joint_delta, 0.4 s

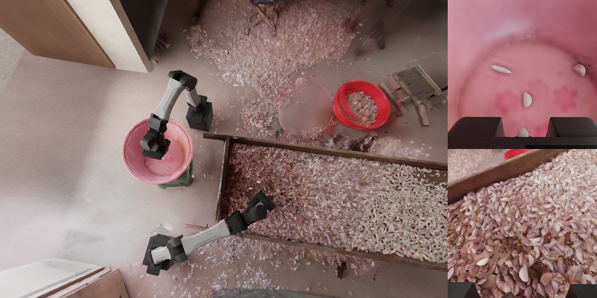R joints 36 129 126 -33 -14 -11, 467 -60 383, 49 66 -57, 81 -59 1, 31. L joints -108 95 76 -49 -8 -14, -93 109 306, 2 -40 -92, -100 3 -3, 12. Camera 299 -158 1476, -6 28 -96, 98 22 0

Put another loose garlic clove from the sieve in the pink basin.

R502523514505490504501 L495496482515508494494
